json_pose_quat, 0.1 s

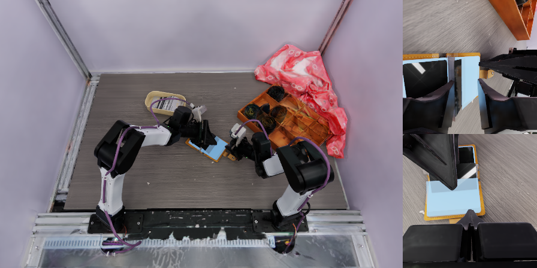R 309 -128 22, 58 73 -38, 78 -62 1, 0. L 329 -61 32, 20 -82 -53, -40 -57 72, 35. Camera -158 -29 966, 49 1 -87, -1 -100 -2
{"right": {"position": [0.309, -0.128, 0.022], "rotation": [0.241, -0.746, -0.363, -0.503], "gripper": 0.000}, "left": {"position": [0.329, -0.061, 0.032], "rotation": [0.446, 0.865, -0.135, 0.186], "gripper": 0.035}}

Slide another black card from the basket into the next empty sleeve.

{"right": {"position": [0.308, -0.128, 0.019], "rotation": [0.243, -0.754, -0.362, -0.492]}, "left": {"position": [0.329, -0.054, 0.036], "rotation": [0.384, 0.885, -0.159, 0.210], "gripper": 0.041}}
